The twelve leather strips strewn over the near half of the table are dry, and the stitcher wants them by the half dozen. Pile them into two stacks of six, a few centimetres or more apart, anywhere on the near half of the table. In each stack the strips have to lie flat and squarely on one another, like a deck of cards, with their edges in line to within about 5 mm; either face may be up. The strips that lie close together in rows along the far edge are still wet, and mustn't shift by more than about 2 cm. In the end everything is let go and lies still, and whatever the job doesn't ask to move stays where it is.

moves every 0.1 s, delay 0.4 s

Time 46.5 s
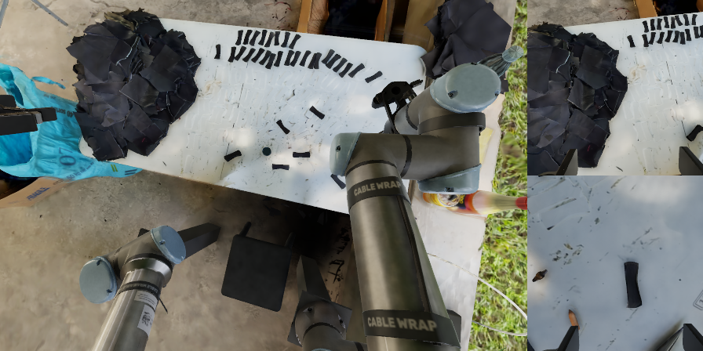C581 R569666286500600500593500537088 L393580286512587547595503469087

hold
hold
R501505503500500500460
R501510507500499500460
R501525512499497499460
R501538517499496499490
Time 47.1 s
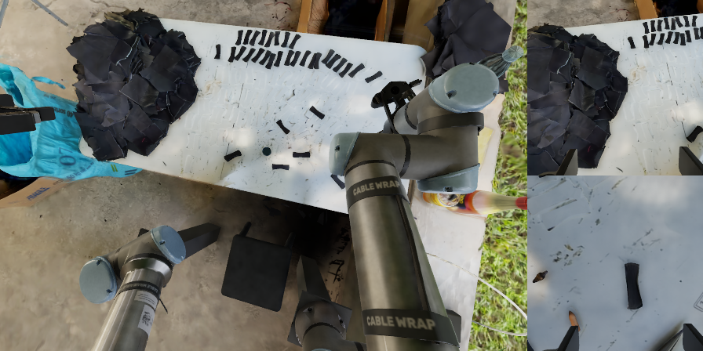C581 R569666287500600500593500537088 L393579286512587548595503469087

R501543515499494498460
R501545513499493498464
R501537509499493498480
R501529505499494499481
R500520502499496499484
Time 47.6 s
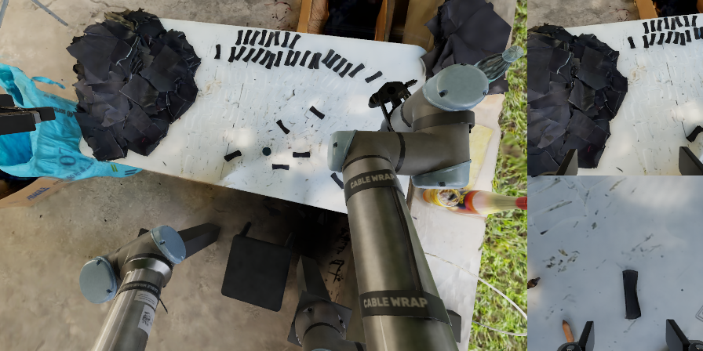C581 R569673290501600499592499539049 L393579286512587548595503469087

R500514500499497500493
R500508500
R500505499
R500503499
hold
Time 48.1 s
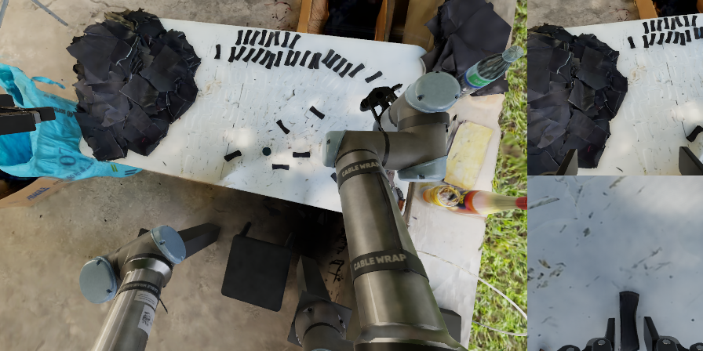C581 R569682292503600499589498545028 L393579286512587547595503469087

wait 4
R500501500
hold
R501501500501501499482
R501500500501501499482
R501499500500501499482
R500498500
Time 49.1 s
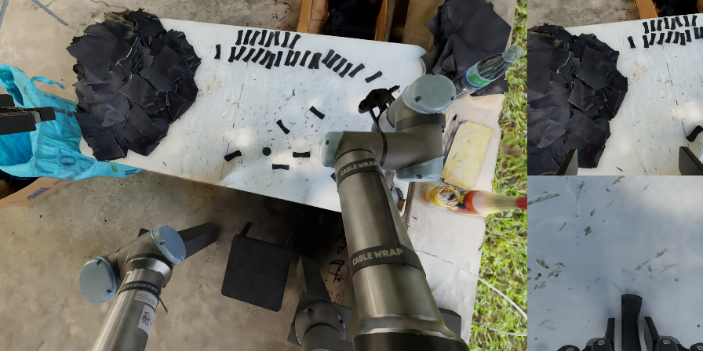C581 R569683292502600498589499546028 L393579286512587547595503469087

R500492500500500500488
R499487500500500500494
R499483500500499500494
R499479502500499500494
R499483501
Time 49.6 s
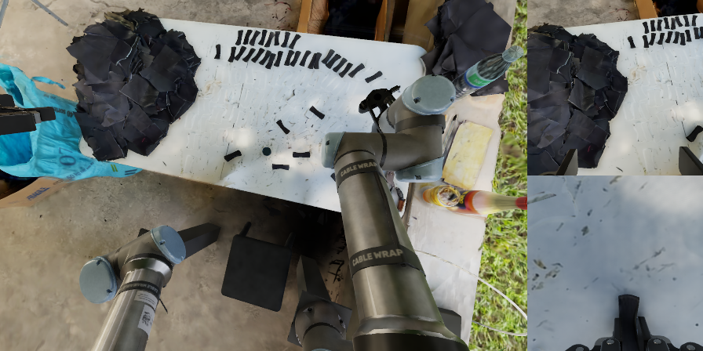C581 R569683292503600499589498545017 L393580286512587547595503469087

R499488501
R499492501
R499495501
R499496502
R499497502
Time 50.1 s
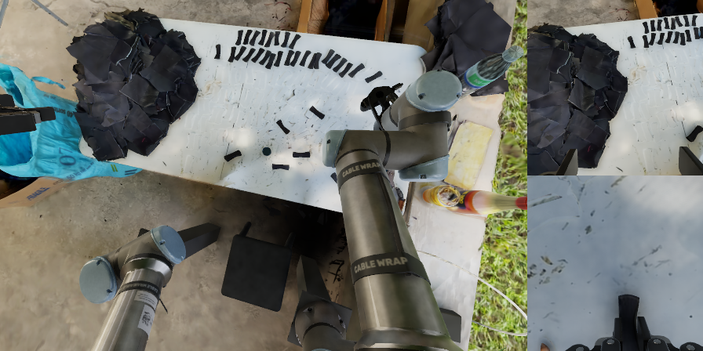C581 R569679291503600498589498545017 L393580286512587547595503469087

R499497501
R499498501
hold
hold
hold
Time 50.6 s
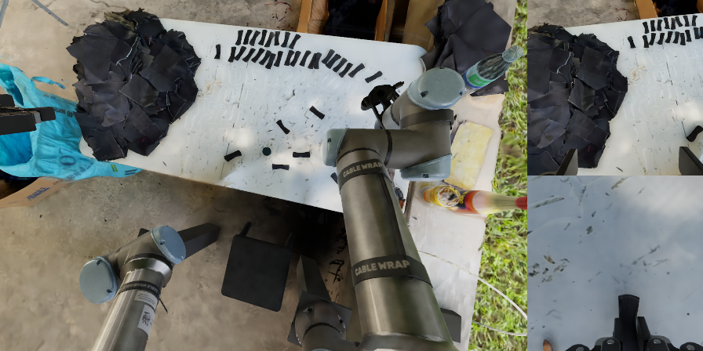C581 R569678292503600498589498546017 L393580286512587547595503469087

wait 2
R497497499500499500490
R493493499500497500490
R479489496500491501490
R466487494500485501490
R446488490499476501490
R431489488499468501490
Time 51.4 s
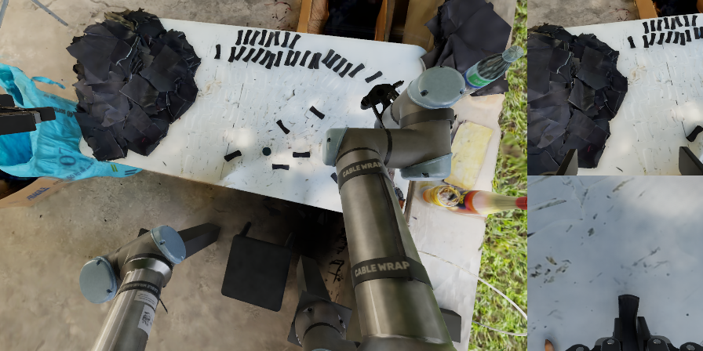C581 R569677292503600499589498546017 L393580286512587547595503469087

R416493485499463501490
R406497483498460501490
R402503483498458502490
R402507483498457502490
R410513484499456502490
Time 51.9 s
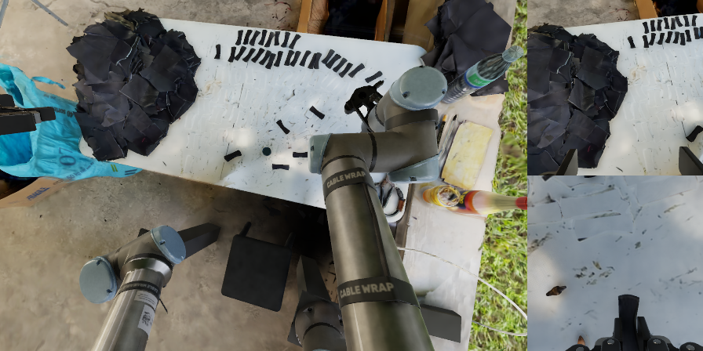C581 R557674290502600499579499562017 L393580286512587547595503469087

R419517486499456502490
R435520488499459502490
R449522491499463501490
R466521493499470501490
R478519495499476501490
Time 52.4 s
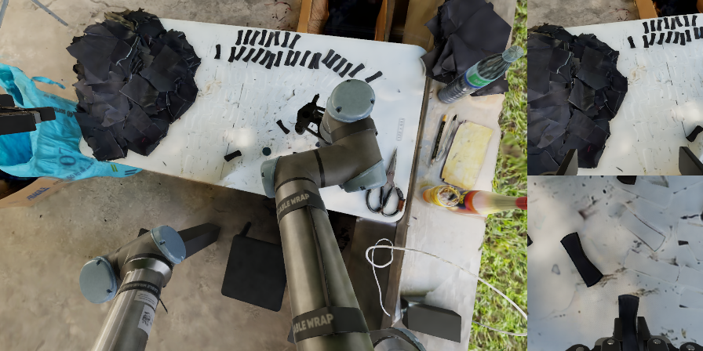C581 R526675285501600498541501591017 L393580286512587547595503469087

R488515497499484501490
R494511498499490500490
R497507498499495500490
R498505499
R499503499
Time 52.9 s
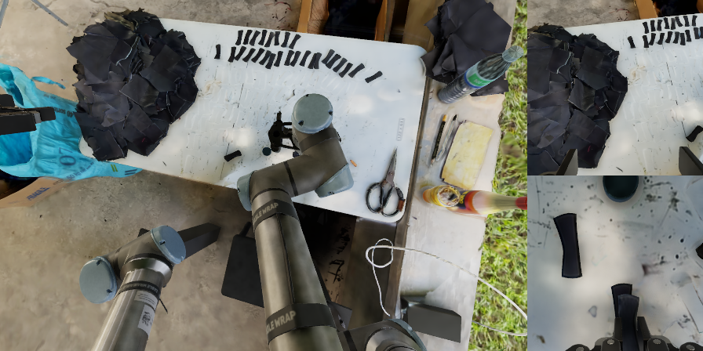C581 R514680283501600498508502600017 L393580286512587547595503469087

R500503499
R500502499
hold
hold
hold
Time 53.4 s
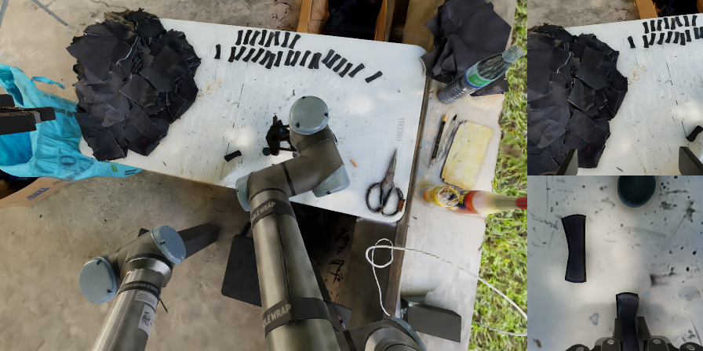C581 R513682283501600497504503600017 L393580286512587547595503469087

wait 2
R500500500500500500514
R500500500500500500512
R501495502500501500512
R501489504500502500512
R506483516501507500511
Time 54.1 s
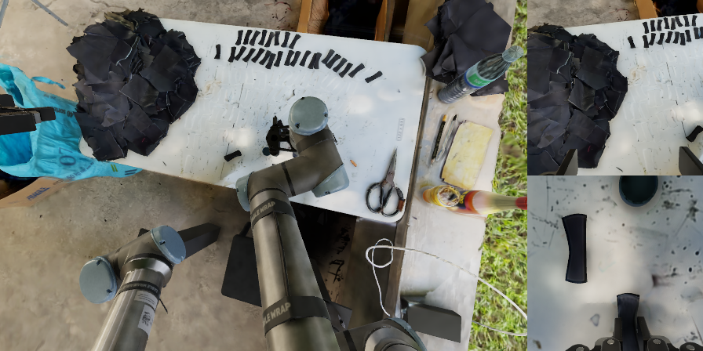C581 R513682283501600497504503600017 L393580286512587547595503469087

R510477527501512500500
R518478545502519500500
R524481560502525500500
R529490571501529500500
R533497578501532499500
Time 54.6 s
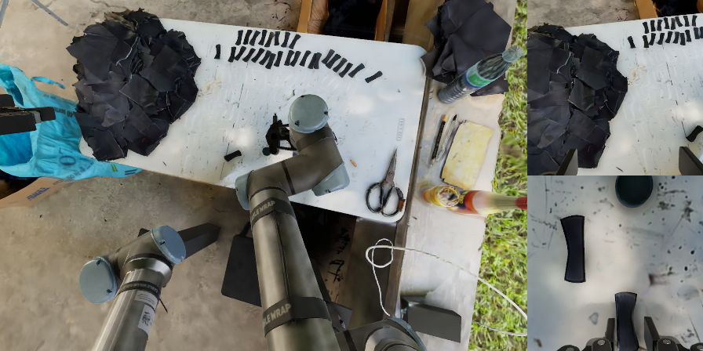C581 R513680284501600497507503600029 L393580286512587547595503469087

R532506575501533499500
R530513570502534499500
R525519556502532499500
R520523543502529499500
R514521528501524500500
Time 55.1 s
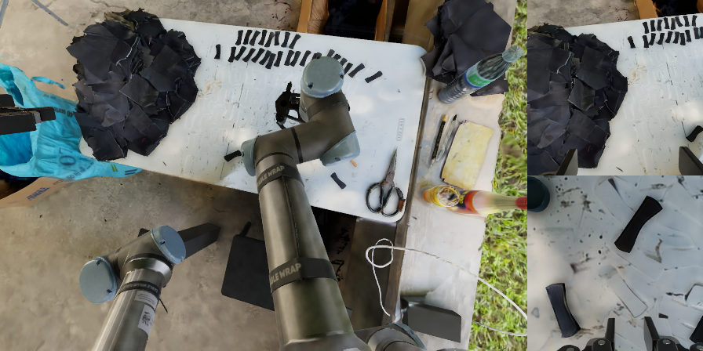C581 R520676304500600498534501594028 L393580286512587547595503469087

R509519518501519500500
R506513511501513500500
R503509506500508500500
R502505503500504500500
R502503502
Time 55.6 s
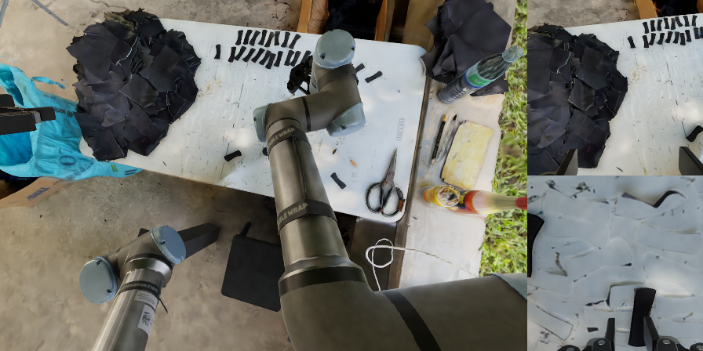C581 R526682318501600500561500579028 L393580286512587547595503469087

R502502501
R502501501
hold
hold
hold
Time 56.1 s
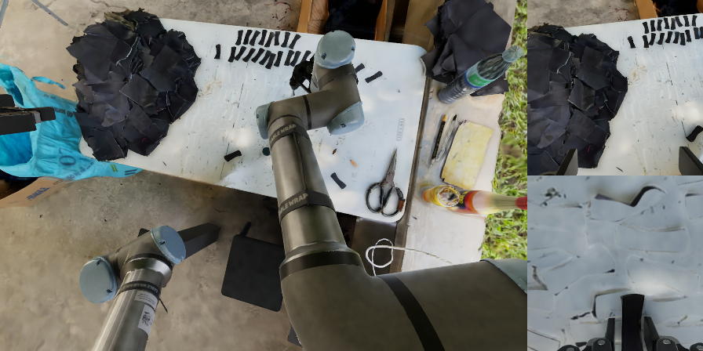C581 R527684319501600500566500575028 L393580286512587547595503469087

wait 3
R499500500500500500482
R499500500500500500482
R499499500500500500482
R499498500
R500492500500500500489
R500487499500500500493
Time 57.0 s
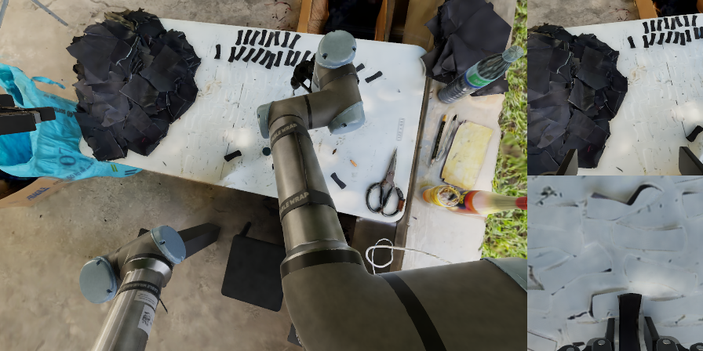C581 R527684319501600500566500575028 L393580286512587547595503469087

R500483500500500500493
R499480500500500500493
R499484500
R499488500
R499492500
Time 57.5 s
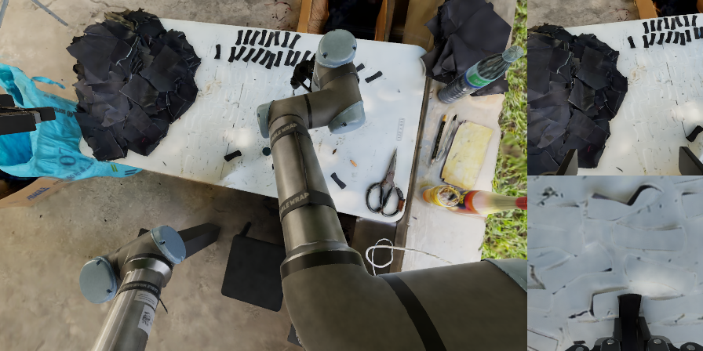C581 R527683319501600500566500575017 L393580286512587547595503469087

R499495500
R499497500
hold
hold
hold
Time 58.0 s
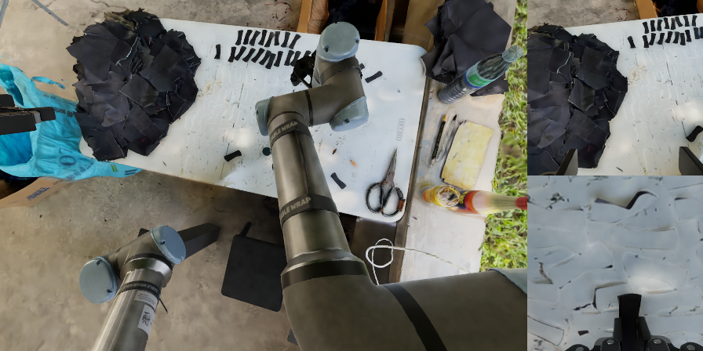C581 R527679319501600499566500575017 L393580286512587547595503469087

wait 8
R500497497
R499493494500498500490
R494489482500493500490
R489485471500488500490
R482486455499480500490
R477488442499474500490
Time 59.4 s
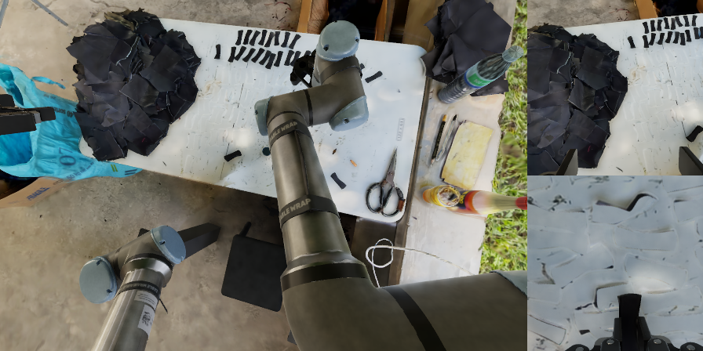C581 R527679319501600500566500575017 L393580286512587547595503469087

R474493432499469500490
R472498426499467501490
R473504428499466501490
R475509433499465501490
R480513445499467501490
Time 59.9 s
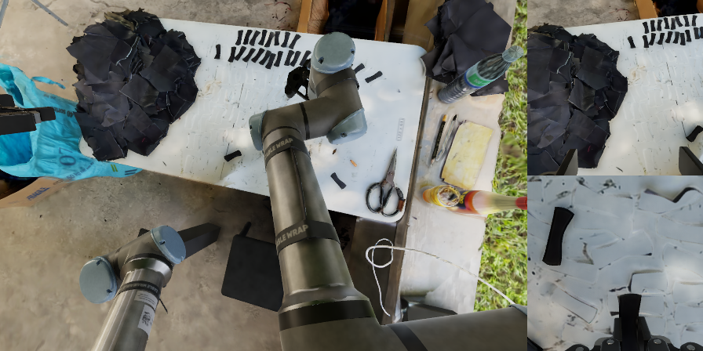C581 R523676309501600499554500584017 L393580286512587547595503469087

R484515457499470500490
R489515471499475500490
R493513481499480500490
R496509490500487500490
R498506495500492500490
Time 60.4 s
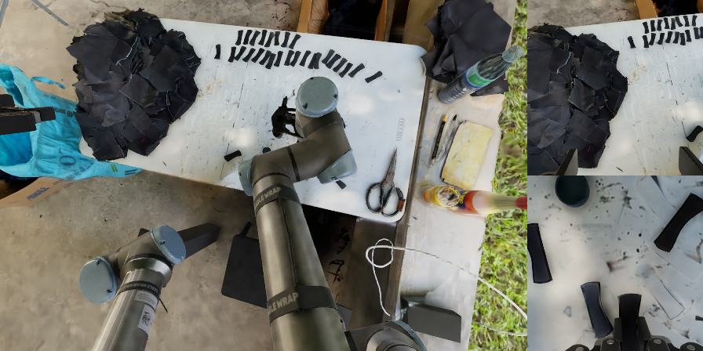C581 R516678289501600498522502598017 L393580286512587547595503469087

R499503498500495500490
hold
hold
hold
hold
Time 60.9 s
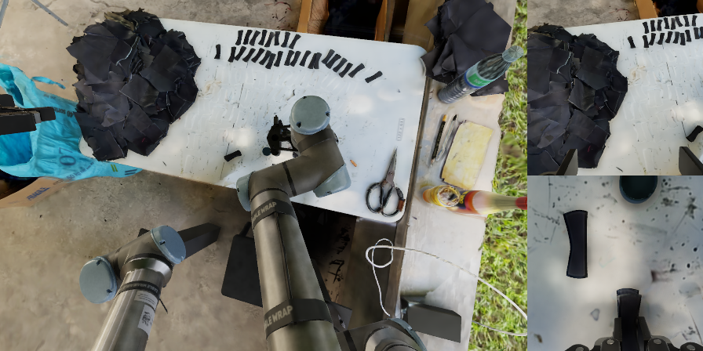C581 R514682283501600497502503600017 L393580286512587547595503469087

hold
R500500500500500500514
R500500500500501500511
R498495502500503500511
R497489504500505500511
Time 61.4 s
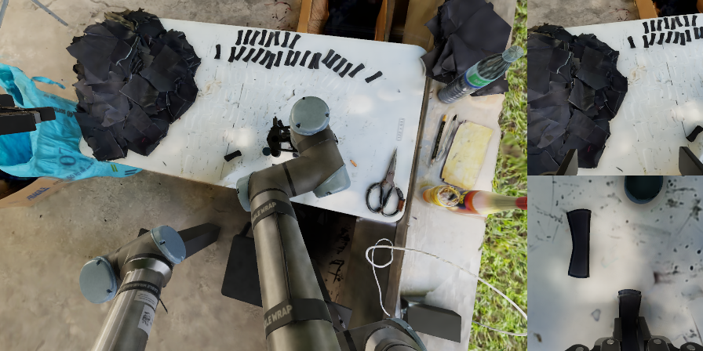C581 R514682282501600497501503600017 L393580286512587547595503469087

R490484515500513500511
R483479526501520500500
R472482544501531500500
R463488557501541500500
R460499562501548499500
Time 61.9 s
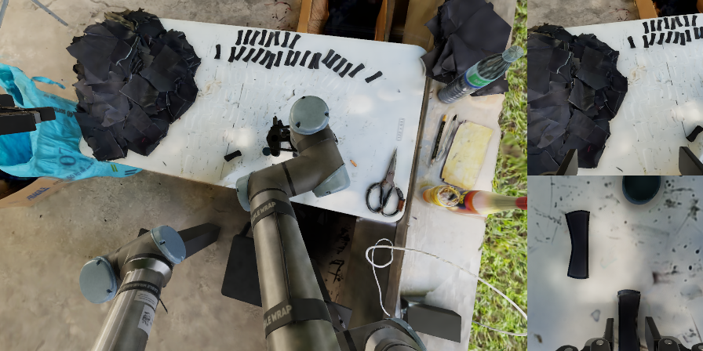C581 R513681283501600497504503600028 L393580286512587547595503469087

R460508562501552499500
R467516551501551499500
R474522540501548499500
R483521526501539499500
R489519516501531499500
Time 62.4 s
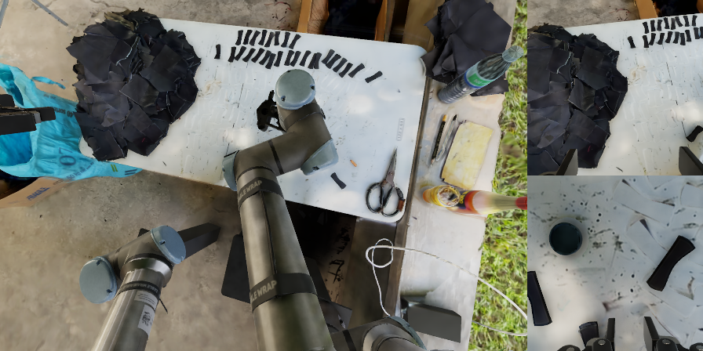C581 R504677298501600497541502591028 L393580286512587547595503469087

R494514510501521500500
R497510505501513500500
R498506503501507500500
R499503502500504500500
R499502501
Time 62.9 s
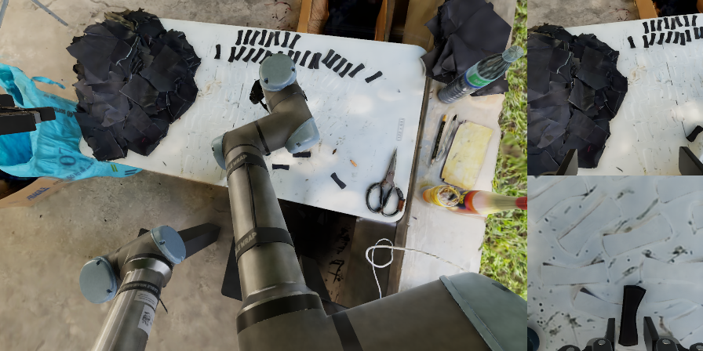C581 R498683307501600498573501568028 L393580286512587547595503469087

hold
hold
hold
hold
hold
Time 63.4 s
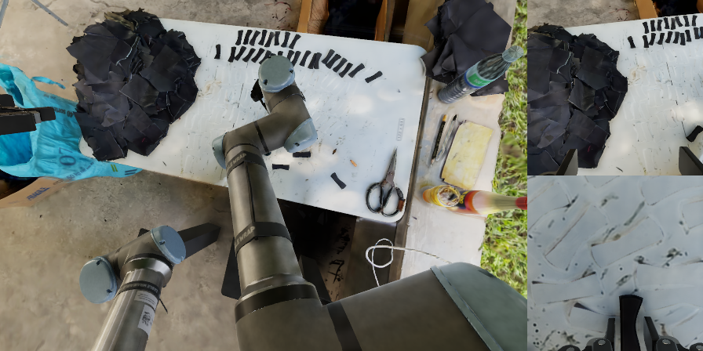C581 R497685308501600498579500561028 L393580286512587547595503469087

R500500500500500500482
R500500500500499500482
R500499500500499500482
R500498500
R500492499500500500488
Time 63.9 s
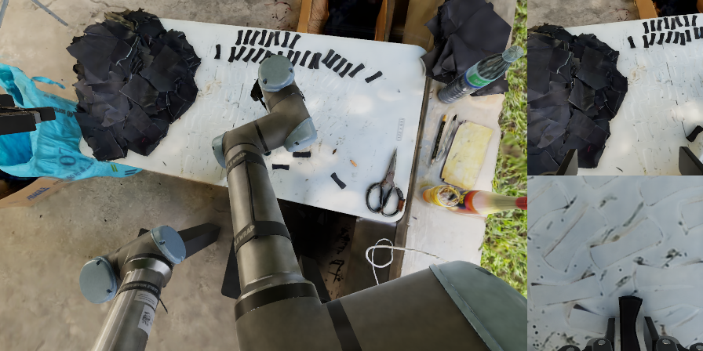C581 R497685308501600498579500561028 L393580286512587547595503469087

R500487500500500500494
R500483500501500500494
R500479501501500500494
R500484501
R500488501
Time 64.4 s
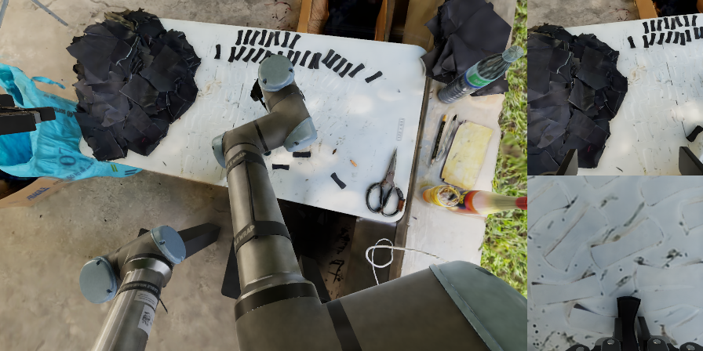C581 R497684308501600498579500561017 L393580286512587547595503469087

R500492501
R500495501
R500496500
R501498500
R501499500
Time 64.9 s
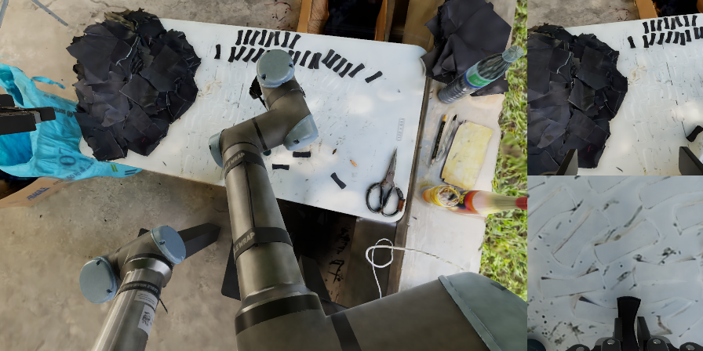C581 R497680308501600498579500562016 L393580286512587547595503469087

hold
hold
hold
hold
R502497498500498500490
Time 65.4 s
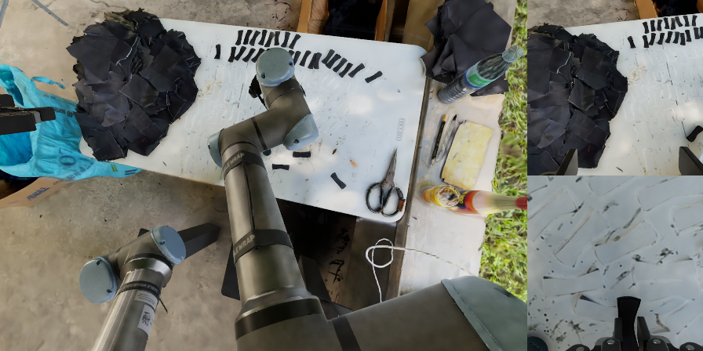C581 R497679308501600499579500562016 L393580286512587547595503469087

R503493495500496500490
R510489484499488501490
R517487473499481501490
R526490458499470501490
R534493445499461501490
R536499442499454501490
R536505441499450501490
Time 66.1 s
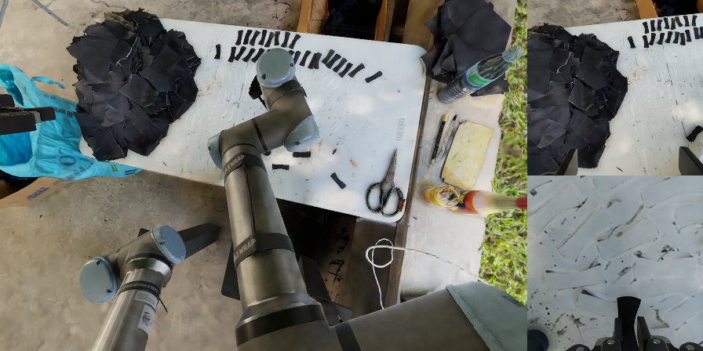C581 R499677306501600499575500566016 L393580286512587547595503469087

R530510451499451501490
R525514460499454501490
R517515472499462501490
R511514482499470501490
R506511489499480500490
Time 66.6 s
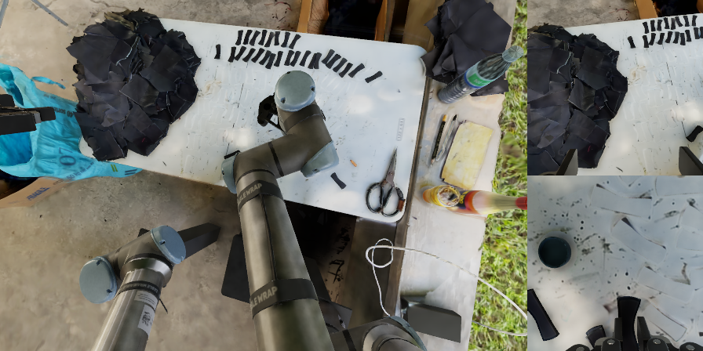C581 R507676292501600498545501589016 L393580286512587547595503469087

R503508494499487500490
R502505497499493500490
R501503499500496500490
R501502500
hold
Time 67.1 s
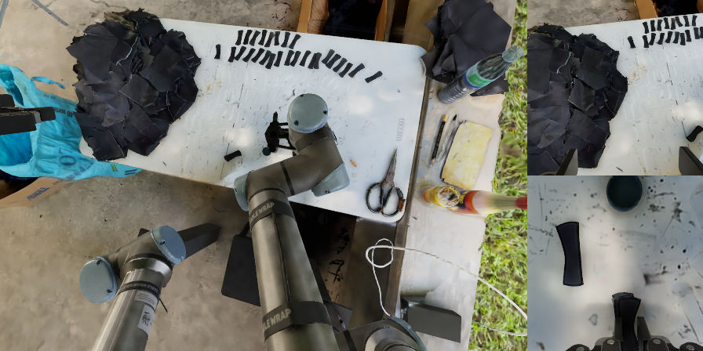C581 R513680283501600497507503600016 L393580286512587547595503469087

hold
hold
R500501500500500500514
R500501500500500500512
R502496498500502500512
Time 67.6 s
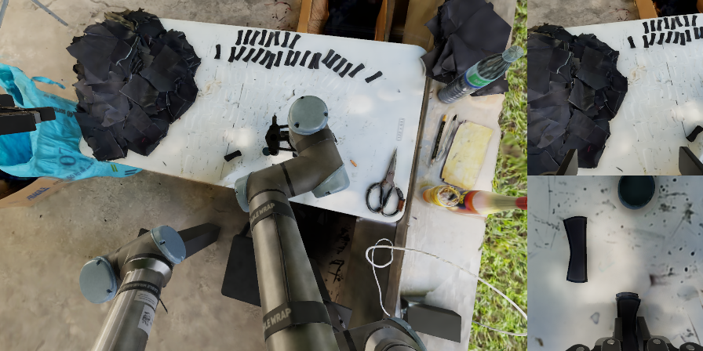C581 R513681283501600498504502600016 L393580286512587547595503469087

R503491497500503500512
R513485489500509500512
R522480482500515500500
R536481471501524500500
R548484462501531500500
